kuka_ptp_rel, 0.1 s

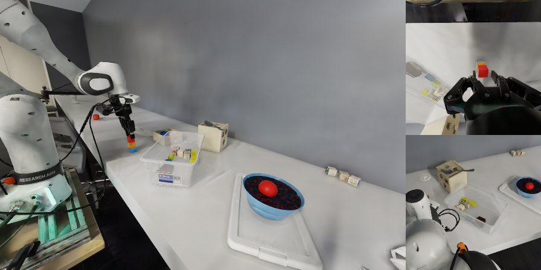R joints 0 -37 12 -171 8 144 4, 336 52 93, 15 0 -99, 0 100 0, 50. Camera 63 -749 370, 67 67 -32, 71 -70 5

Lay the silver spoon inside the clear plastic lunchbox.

PTP_REL {A1 -2.20, A2 2.13, A3 0.24, A4 2.94, A5 -0.43, A6 -0.96, A7 2.52}
GRIP(50.4)
